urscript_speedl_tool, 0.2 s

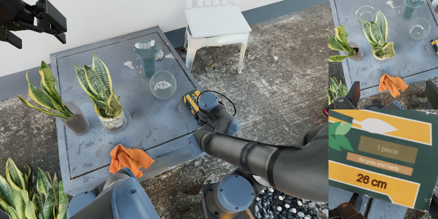R 199 912 480, 13 99 11, 65 0 -76, 81. L -267 247 344, -4 90 43, 99 -2 12, 87. Camera 1251, -2 83 56, 100 3 0

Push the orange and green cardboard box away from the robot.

speedl(in_tool([0.072, -0.110, 0.012, 0.01, 0.00, 0.02]), a=5) # right
rq_move(17) # right
speedl(in_tool([0.000, 0.000, 0.000, 0.00, 0.00, 0.00]), a=5) # left
rq_move(0) # left
